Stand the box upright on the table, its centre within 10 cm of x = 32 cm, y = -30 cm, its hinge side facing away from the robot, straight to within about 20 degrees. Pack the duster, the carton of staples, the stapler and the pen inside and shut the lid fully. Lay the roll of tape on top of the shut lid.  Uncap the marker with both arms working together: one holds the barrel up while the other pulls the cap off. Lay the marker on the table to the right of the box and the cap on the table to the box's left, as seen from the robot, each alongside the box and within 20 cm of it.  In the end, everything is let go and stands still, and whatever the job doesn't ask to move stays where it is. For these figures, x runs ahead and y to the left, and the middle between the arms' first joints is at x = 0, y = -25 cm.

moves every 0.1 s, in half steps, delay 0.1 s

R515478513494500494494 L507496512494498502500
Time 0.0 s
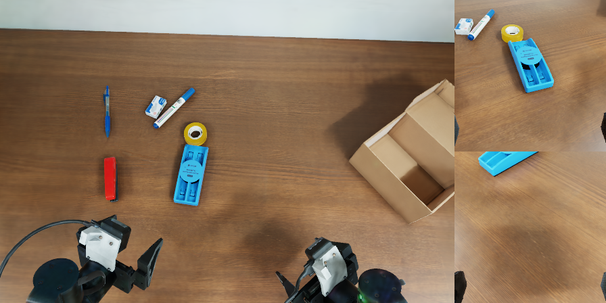C566 R532679277449556566579501561098 L458671289544545578589492455098

R532458526487500491494 L514492525488496505500
R536434534487496489500 L514486533484492507500
R532424538489486489492 L515472543484486507500
R534428538487482487492 L515464551486484507500
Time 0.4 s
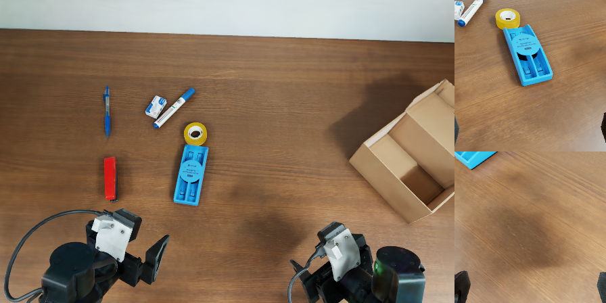C566 R539675281457566562583502555090 L461674291543555572589490455098

R541436542485484485500 L518470557483482509500
R524452531495484488500 L511472541492486504500
R532462536497486488492 L513470543494486504495
R545468539491490487492 L515470545490486505495
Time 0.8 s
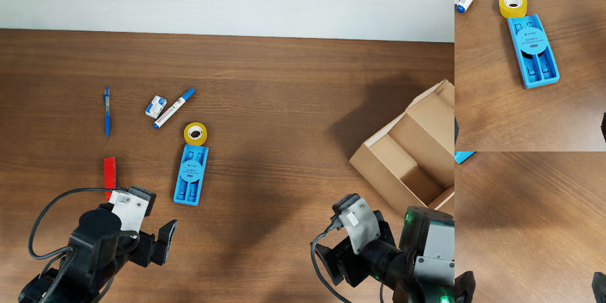C566 R546668287461576552582503558083 L463675297535567566592491461097

R559468552485494483500 L523468553484486507500
R547474541491494487500 L517472541490488505500
R553480541491496483491 L519472541492488504500
R561482544489496481491 L521472545488488505500
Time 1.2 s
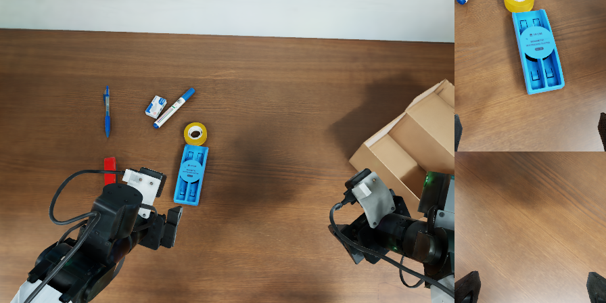C566 R553665293464583543581504559077 L465675302528575560594492466094

R574482556485498479500 L525474553484488507500
R557488541489498483500 L521474543492490502500
R559488540487498483492 L523474545492490502500
R565486542485500481492 L523474545488490505500
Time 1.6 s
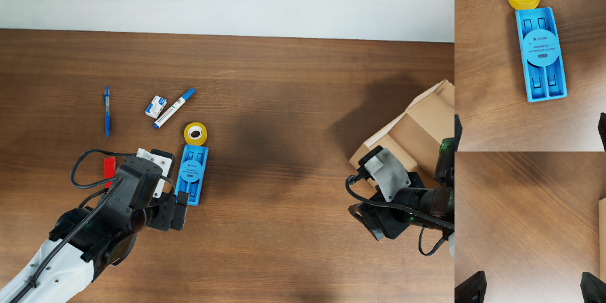C566 R562663300472590534580503560067 L468675308520584551596494472094

R580486555483502479500 L529476554484488507500
R561490538487500483500 L525474545492490504500
R560494534485500483492 L525480545494490504494
R560496532481500485492 L523484543490490505494
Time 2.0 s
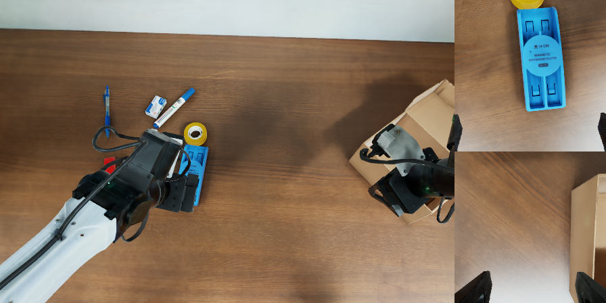C566 R571662307479595525580502560059 L471675313514590541597496477093

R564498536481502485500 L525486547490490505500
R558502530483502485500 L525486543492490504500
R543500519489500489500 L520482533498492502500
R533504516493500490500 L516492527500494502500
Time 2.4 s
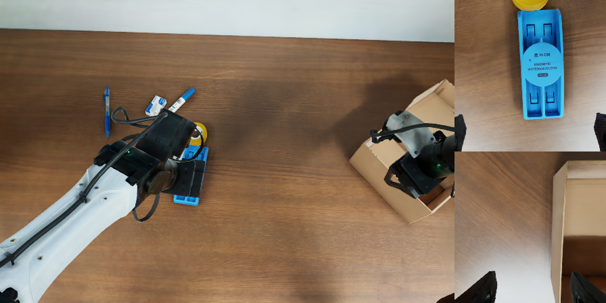C566 R579662313486598515580502559053 L473676318508594533598498481089

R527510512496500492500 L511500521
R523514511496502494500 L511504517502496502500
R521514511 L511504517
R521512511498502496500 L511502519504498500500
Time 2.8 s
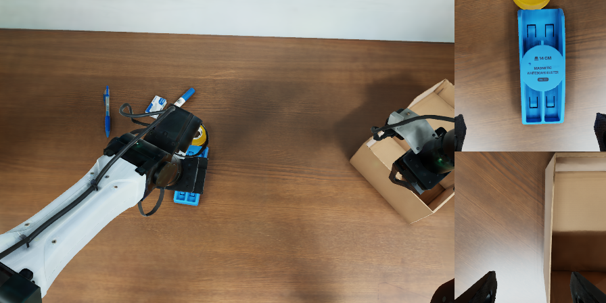C566 R582663314489599512580502560053 L474679319506595530598499483089

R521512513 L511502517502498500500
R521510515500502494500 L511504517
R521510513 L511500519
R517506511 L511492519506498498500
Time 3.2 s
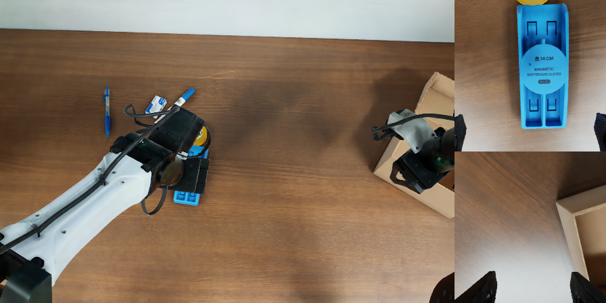C566 R583665314491599511581501559053 L474682320505596528599500483089

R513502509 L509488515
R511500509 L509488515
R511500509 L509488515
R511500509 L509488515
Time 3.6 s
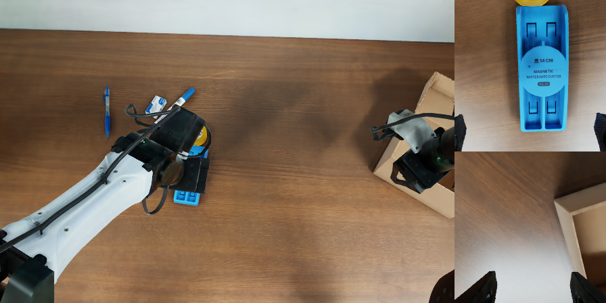C566 R584666315491599510581501559053 L474682320505596528599500483089

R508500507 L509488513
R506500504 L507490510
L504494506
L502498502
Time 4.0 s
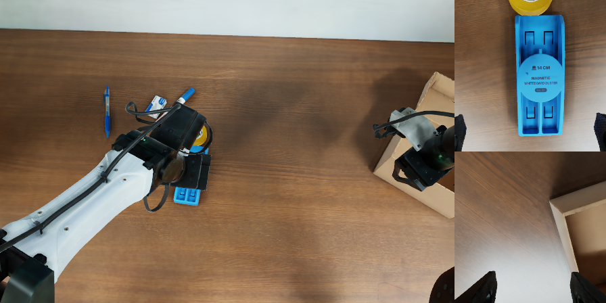C566 R585666316492599511581500559053 L475681322506595530599499484089

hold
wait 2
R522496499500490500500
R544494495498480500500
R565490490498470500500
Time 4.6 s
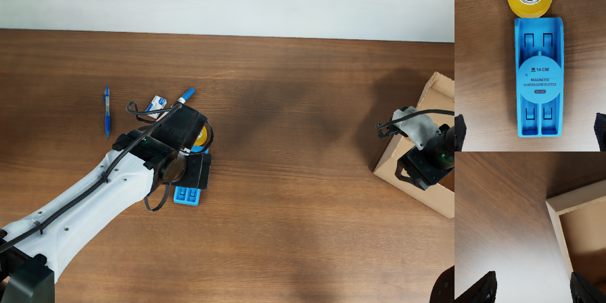C566 R586665316492599511581500559053 L475680322506595531599499484089

R567490486498462502500
R545492489500466502500
R534494492500466502500
R526496492500468504500
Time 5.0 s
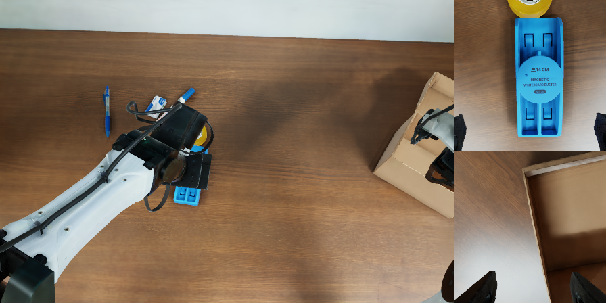C566 R600664315493599510573499568053 L475680322506595531599499484089

R530496492500470504500
R525498490500474506500
R512498495500480506500
R502506498500486506500
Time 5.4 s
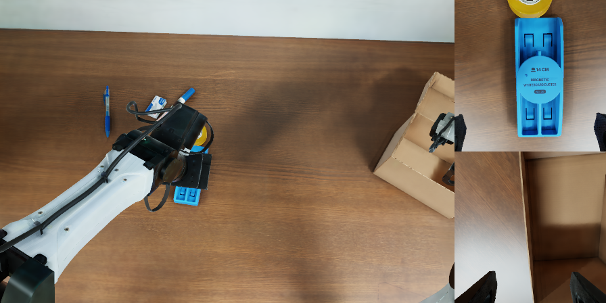C566 R607663314492599508563499578053 L475680322506595531599499484089

R494512498502490506500
R496516496500492506500
R494522492500494506500
R494526492499494508500
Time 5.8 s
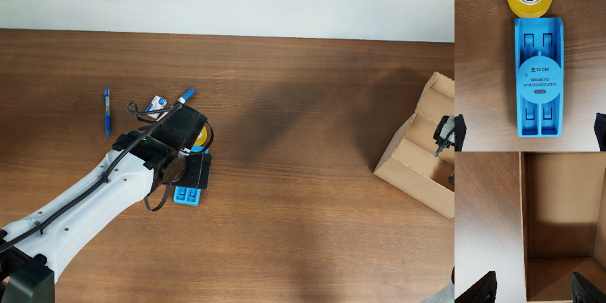C566 R609663314493599508559498581053 L475680322506595531599499484089

R491528491497494508500
R489524491499494508500
R485520491499496508500
R483518491497498508500
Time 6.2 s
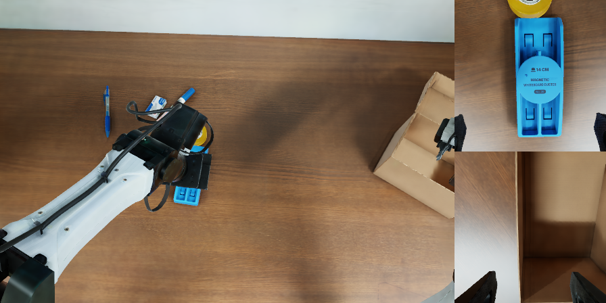C566 R610665313493599509557497582053 L475680322506595531599499484089

R484512493497498508500
R484512493499500508500
R484512493499500508500
R484510495499500508500
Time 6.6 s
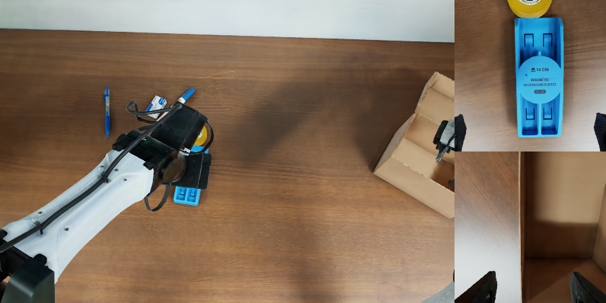C566 R609666313492599508556498583053 L475680322506595531599499484089

R490504499
R494502498
R496500498
hold
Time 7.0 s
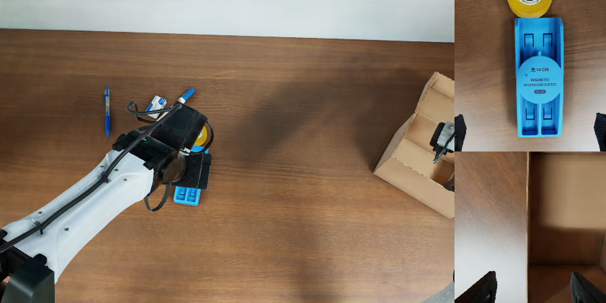C566 R608667313489599508556500583053 L475680322506595531599499484089

hold
hold
R496496502502498498494 L500506502498500502500
R492492502504498496494 L502512502
R488490503504496496500 L502516504
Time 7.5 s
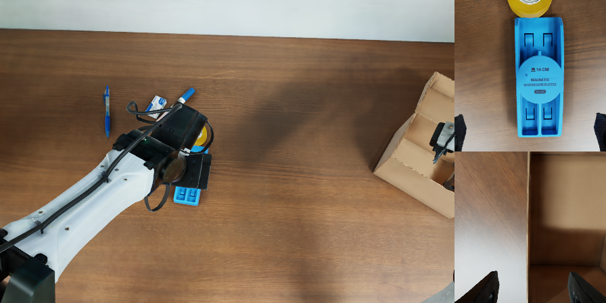C566 R608667313489599508556500583050 L475681322506595531599499484089

R484484507508496494500 L504514506498498500500
R488478507508496494500 L500510504
R490482505506496494500 L500510504
R490492505504498496500 L502506508
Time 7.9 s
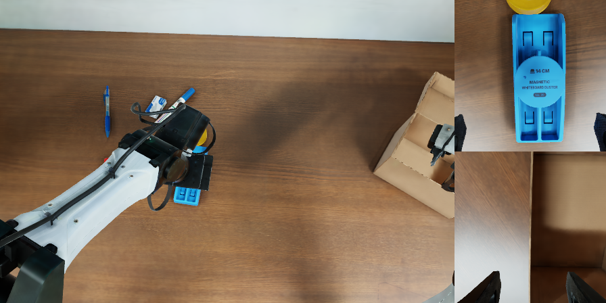C566 R607668312489599508556499583048 L476683322505596529599500484089

R490500505 L504506508
R490500505 L504508508
R492500504502498498494 L504506508
R492500504502498498494 L504504508
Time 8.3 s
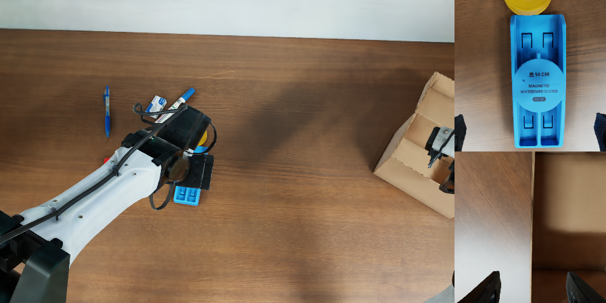C566 R607670312489599508556500583046 L476685323505596529599500484089

R494502504 L504502508
R494508504500500498500 L505502510
R494508504 L505502510
R494508504498500500500 L505500510
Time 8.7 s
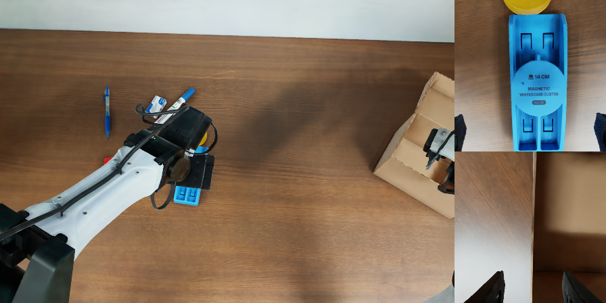C566 R607672312489599508556500583042 L476686323505596528599500484089

R494512502 L507500512
R496516502 L509504515
R496518502 L509504515
R496520502 L509506513
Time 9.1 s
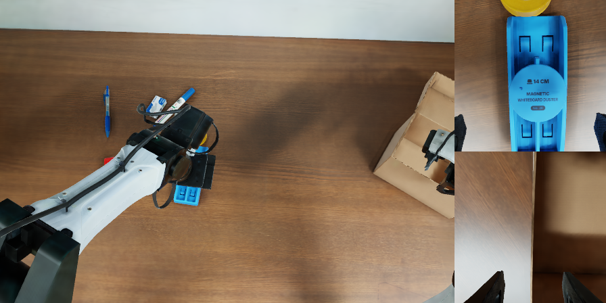C566 R607673312489599508556500583042 L477688324504596528599500484089

R496522502 L509506511
R496522502 L507508512
R496522502498500500494 L504512508
R496522502498500500494 L502514504500496500500
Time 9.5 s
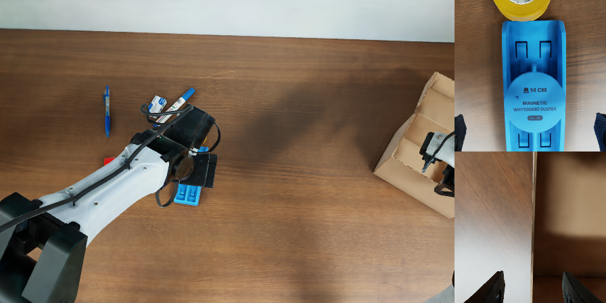C566 R607675312489599508556499583041 L478690326505596529599500484089

R496522500 L500516500
R496518502 L498516498496498502500
R496518502 L496518494
R496518502 L494520492
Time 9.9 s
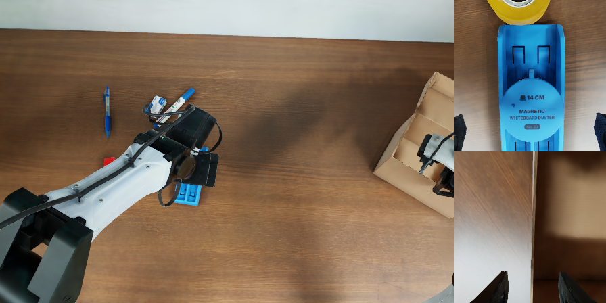C566 R607677312489599509556499583037 L478691326505596529599500484089

R494520502 L494520492496498502500
R494520502 L491526487494498504500
R496518502 L489528485494498504500
R496520502 L489528485494498504500
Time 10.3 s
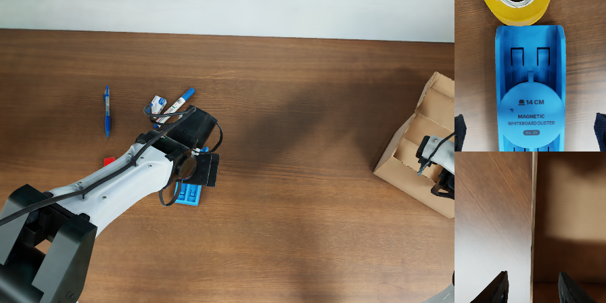C566 R607679312489599509556499583037 L479693327505596529599500484089

R496522502 L491528487494498504500
R496524502 L491528487494498504500
R494524502496500500494 L491530487494498504500
R496526502496500500494 L491530487
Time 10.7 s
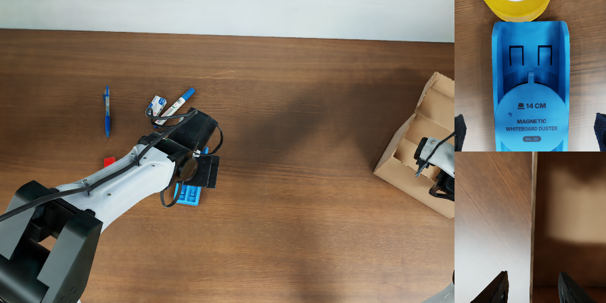C566 R607681312489599509556499583035 L479695327504596529599500484089

R496524500 L489530487
R496518500 L489530485
R496512500 L489530485
R496510502 L489528487
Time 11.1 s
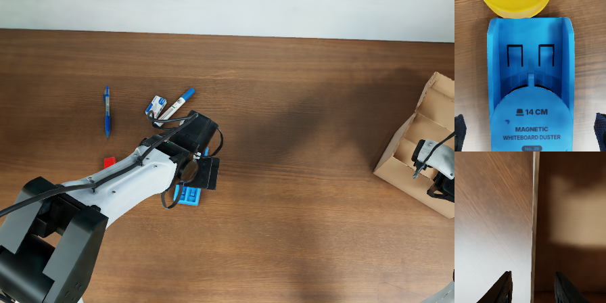C566 R607683312489599508556499583031 L479698327504596529599500484089

R496510502 L489530485
R496510502 L489530487
R496508500 L489528485
R496504500 L489528485
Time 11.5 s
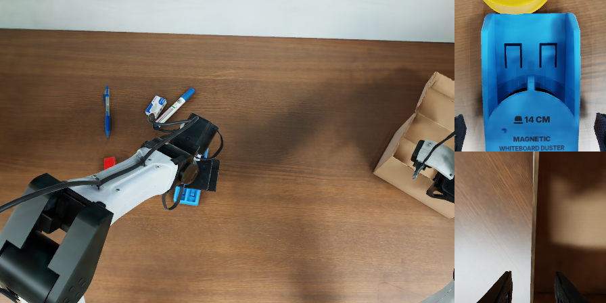C566 R607684312489599508556500583031 L479700327504596529599500484089

L489530487
L489528487
L487532483494498504500
L487538479492498504500
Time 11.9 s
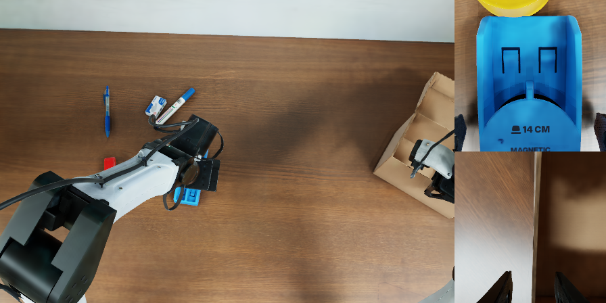C566 R606684312489599507556500583031 L479701327505595530599500484089

L487542477492498504500
L500500500500500500500
L500500500500500500500
hold
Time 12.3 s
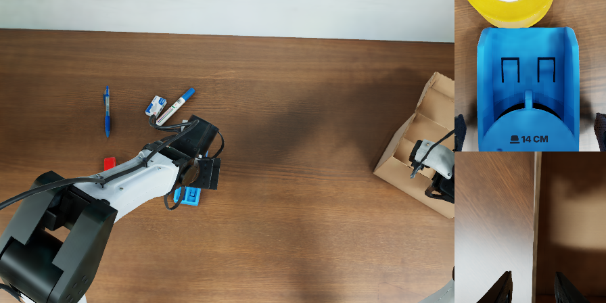C566 R607684312489599507556500583031 L480701329505594533599500485089

hold
R500500500500500500469 L500496500500500500460
R500500500500500500469 L500492500500500500460
R500500500500500500491 L500496498500500500460
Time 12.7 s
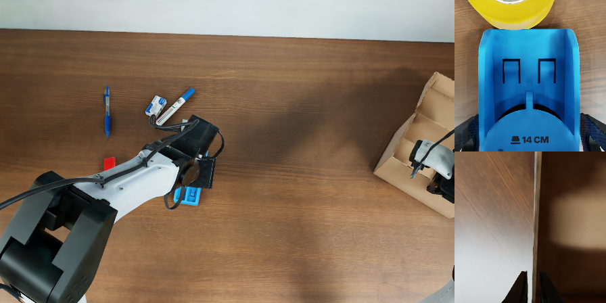C566 R607684312489599507556500583006 L479701329505594533599500485061

L500500496498500500460
R492458502504498500500 L502456500498500498460
R482416505506496498500 L504410504500500496460
R458416507510490495498 L498388506506508494490
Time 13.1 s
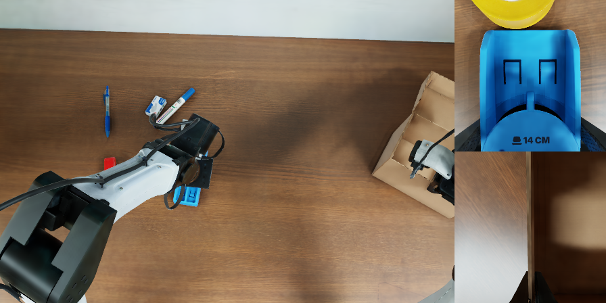C566 R605684311488599505556503583003 L479700328503595530599502485055

R443426512517486491498 L495378514513516489490
R428442502515486491498 L487384509513522489490
R439464494510490495498 L484412507509520491490
R439476492508492498498 L476438499506524494490
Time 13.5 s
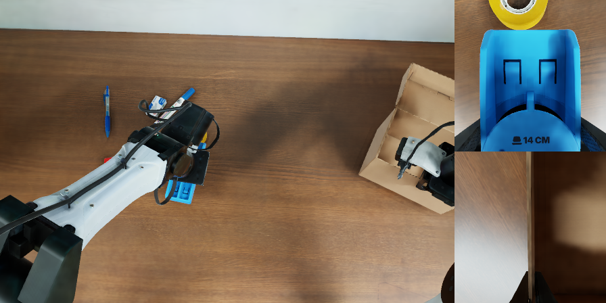C566 R595676310489599505549501587003 L477686326506595530598501478055

R435478490508490498498 L469456488502528496490
R421476487510488497498 L461462478500534498490
R439474494512492497498 L466472476500530498490
R439474492512492497498 L466478470500532498490
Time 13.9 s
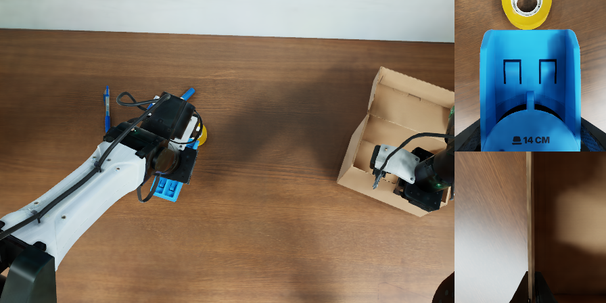C566 R583677308488599504542501591003 L472680325509595530594501467055

R433478492510492499498 L466478468498534498490
R421480487508488500498 L460474464498536498490
R441480494510494499498 L470476476500530498490
R441480494510494499498 L475468482504532496490
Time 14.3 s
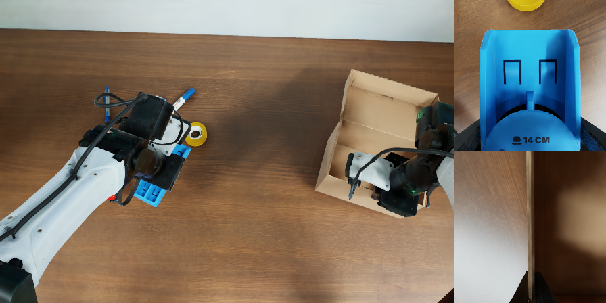C566 R571676305488599504534501594003 L467678322512596527589501454055

R435480492510494499498 L473460484506534496490
R421482489508490501498 L467448486508536496490
R443480494510494501498 L477452491508530494490
R443482494508496501498 L480452495510532493490
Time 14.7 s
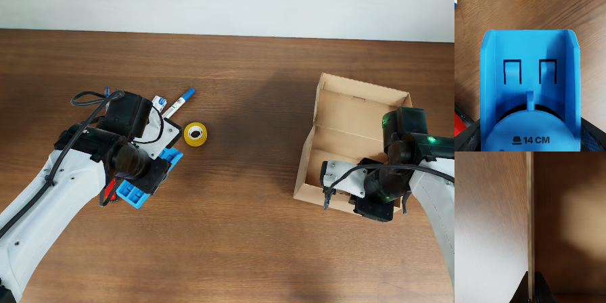C566 R559676302487599503527500596003 L461675319515596524581501442055

R435482492508494501498 L478448495510534493490
R419482489508490501498 L472438496512538493490
R443482494510496501498 L484442503514530493490
R445488493506498502498 L484448501514532493490
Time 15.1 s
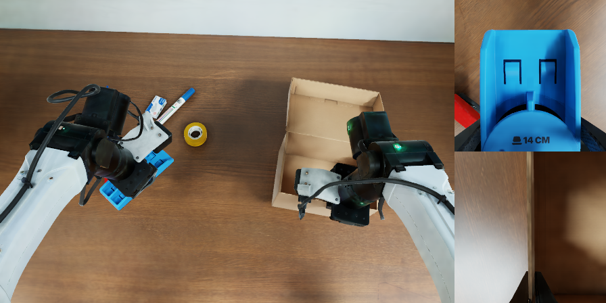C566 R549676300487599503520500598003 L457672317518596520574500433055

R439494490504496500498 L477454491510534493490
R423500487500492500498 L467454488508536496490
R445498491 L480456495510530493490
R446494495502498500498 L486460497512528493490
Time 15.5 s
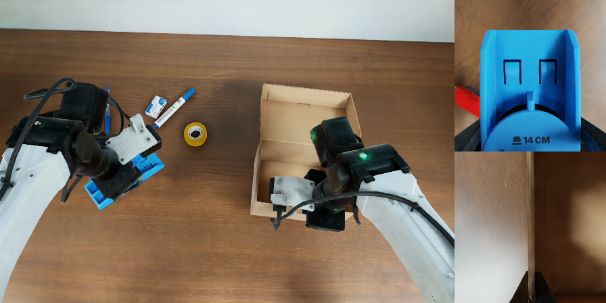C566 R537677297487599501513501599003 L451668315521596516562500422055

R436488498506496502498 L487464491508526494490
R420484499508492501498 L483464487508526494490
R438480506508496503498 L488466495509520491490
R437478512508498503498 L496468500509514491490
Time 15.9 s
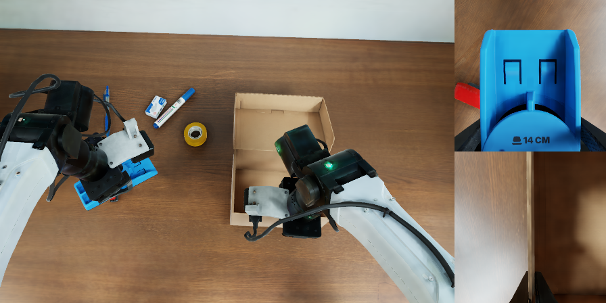C566 R526678294487599499506502600003 L448667312523597512553498415055

R425476517510496505498 L502468504509508491490
R413476513512492507498 L504470504510506493490
R429476512510496505498 L502472504510502493490
R457494511508500503498 L502474504508502494490
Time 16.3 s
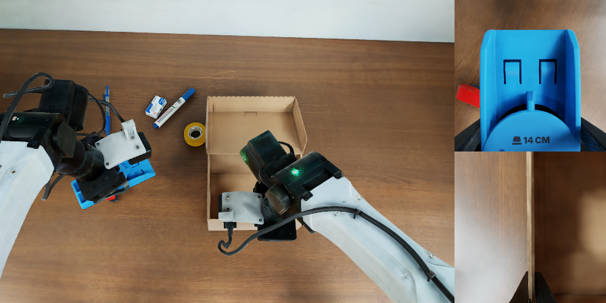C566 R515678293487599499500500600003 L448666312524596512549499413055

R479510511506502504498 L502476504508500494490
R490520507502502502498 L502486502506500496490
R500524496 L502494500
R498522496
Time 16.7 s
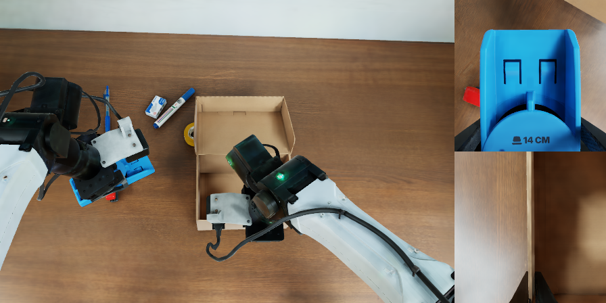C566 R511681293485599501499499600003 L448663313526595515549501413055

R498516498
R498512498500502500498
R498512498
R502506504
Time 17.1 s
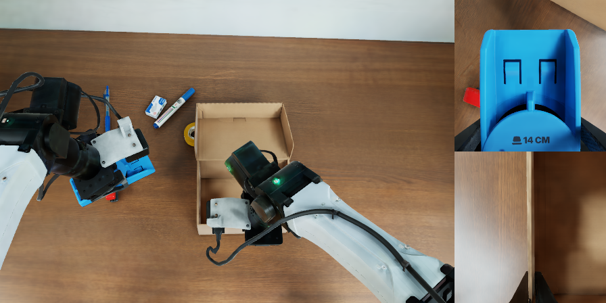C566 R511684292486599500499500600003 L448663312527595515549501413055

R506506508500506500498
R506506508
R506506506
R504506506
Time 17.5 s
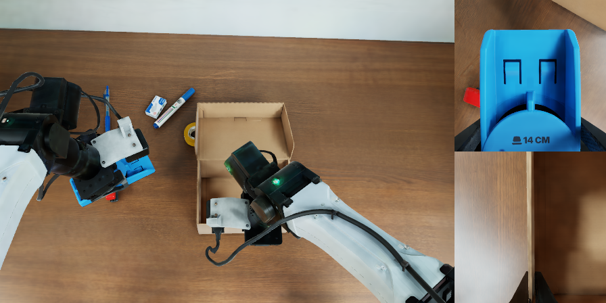C566 R511684292486599500500500600003 L448663312527595515549501413055

R504506506
R504506506
R504506506
R504506504
R504506504
R504506504
R504506504500502500528
R504506504500502500528
R506502502498502500517
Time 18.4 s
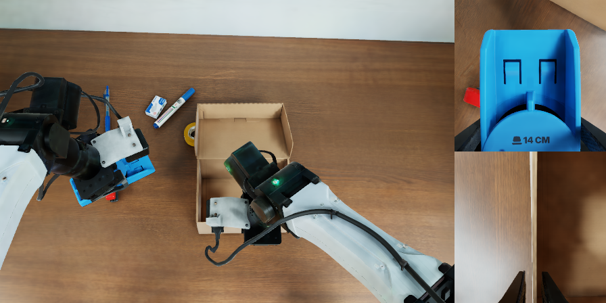C566 R511685293486599501501500600021 L448663313527595516549501413055

R504496506
R500496504
R498496502
R496466504504498504500
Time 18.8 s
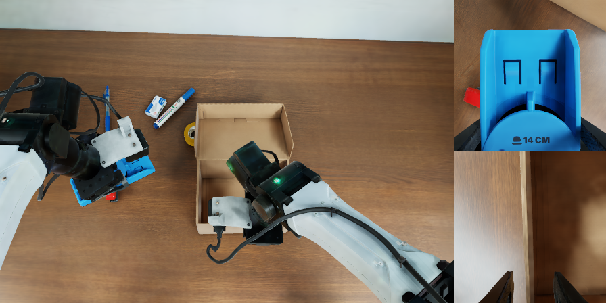C566 R511685293486599500502500600029 L448663313527595516549501413055

R492436506506498506500
R489416515510498507500
R487396521513500511500
R493394514511502511500
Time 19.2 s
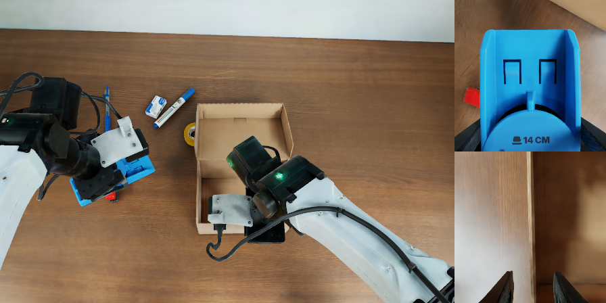C566 R512679293487599499502501600029 L448663313527595516549501413055

R509402515507514516500
R521410519503522522500
R537440510496532524508 L530502498500508500490
R540464500490536525508 L560502498502516502490
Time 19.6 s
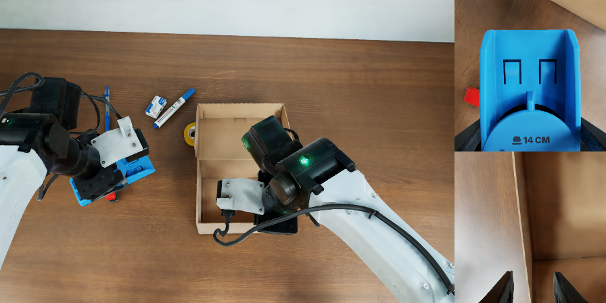C566 R516667295483598501510501599031 L448663313526595516549501413055

R524480493491526519500 L556502499502514502490
R522482493489528521500 L564504500500514500490
R526476496490532525500 L568506504500514502490
R534466506492540529507 L584506501500518500490
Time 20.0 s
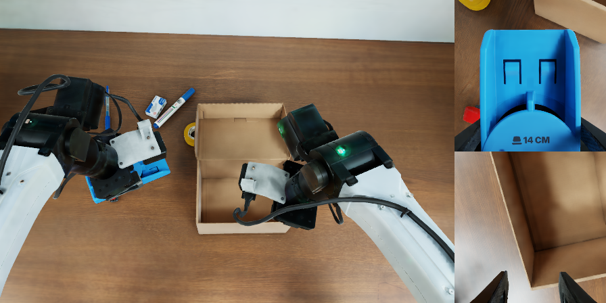C566 R522665297474597500527507596037 L457663313527595516541503409055

R533460510494540530507 L588500503500516500490
R529468516492540531507 L588494505502516500490
R527476522490540531500 L589492506504516500490
R524482527488540531506 L588494505504516500490
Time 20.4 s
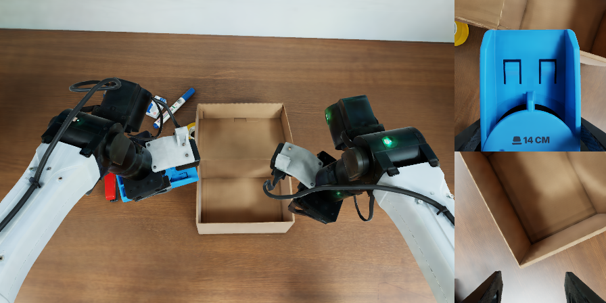C566 R531662300463593504547515587046 L470665312528595512530503405055

R524488529486540531500 L588494505506516500490
R522492531486542531505 L588496505506516500490
R522490533488542531500 L588496503504516500490
R520492533490542533505 L590496502504516500490
